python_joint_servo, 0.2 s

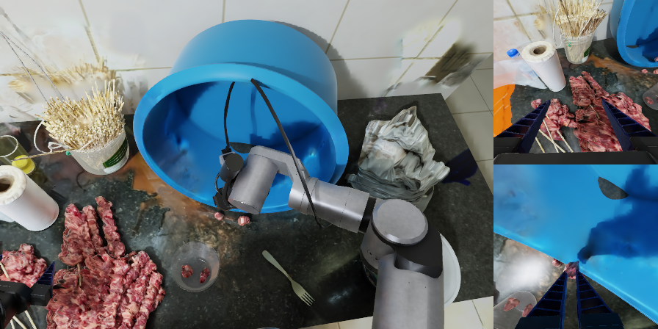R joints -81 -46 78 -84 -73 65 -42, 471 -126 84, 27 7 -96, 22 -98 -1, 17. L joints 25 36 27 -142 55 59 98, 343 331 196, 80 -19 -58, -25 -97 -2, 103. Camera 152 -9 959, 43 -17 -89, -15 -98 12
right.servo_j([-1.410, -0.803, 1.362, -1.458, -1.280, 1.134, -0.740])
right.gripper.move(0.017)
left.servo_j([0.434, 0.621, 0.479, -2.472, 0.966, 1.022, 1.703])
left.gripper.move(0.103)

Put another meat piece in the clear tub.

right.servo_j([-1.423, -0.791, 1.353, -1.455, -1.310, 1.163, -0.722])
right.gripper.move(0.011)
